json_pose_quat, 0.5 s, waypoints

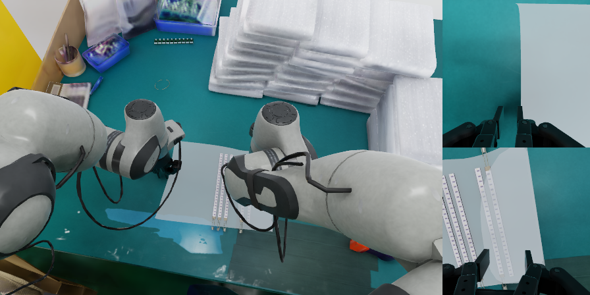R 437 -97 101, -1 0 -100, -16 -99 0, 49. L 461 201 22, 0 0 -100, 5 -100 0, 20. Camera 73 -45 954, 48 7 -87, 15 -99 0
{"right": {"position": [0.437, -0.097, 0.101], "rotation": [0.000, 0.997, -0.081, -0.006], "gripper": 0.049}, "left": {"position": [0.461, 0.201, 0.022], "rotation": [0.000, 1.000, 0.024, 0.000], "gripper": 0.020}}

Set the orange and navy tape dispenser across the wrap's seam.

{"right": {"position": [0.415, -0.169, 0.100], "rotation": [0.000, 0.977, -0.213, -0.001], "gripper": 0.066}, "left": {"position": [0.462, 0.201, 0.021], "gripper": 0.000}}
